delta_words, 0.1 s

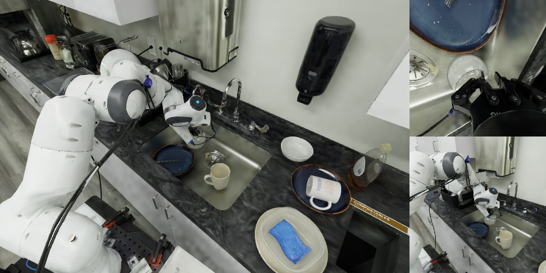R -93 793 859, -19 87 46, -69 -45 57, 35. Camera 744, 0 70 71, 100 0 0

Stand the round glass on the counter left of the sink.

R right 5 down 8 away 10 tipaway 1 cw 1 tipright 1 close 35
